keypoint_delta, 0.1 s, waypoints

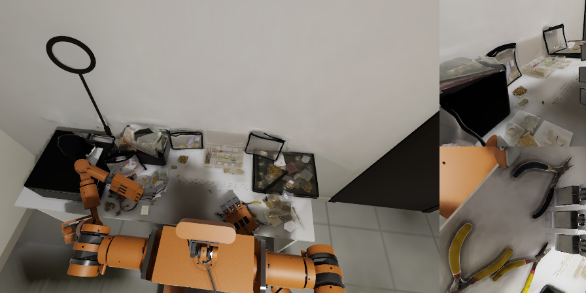R 97 1338 328, 7 100 -3, -36 0 -93, 78, tips -130 -45 138, -181 -131 129, -157 -161 127, -134 -188 114. L -405 1206 548, 9 34 94, 94 -33 3, 121, tips -132 38 143, -217 178 106, -192 209 104, -161 233 93. Camera 1356, 2 85 53, 100 -2 0

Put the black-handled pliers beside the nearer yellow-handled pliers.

R499500499499500497504500505t500500500i501501500m500500500r500500500 L502499501i501499501m501499501r501499501
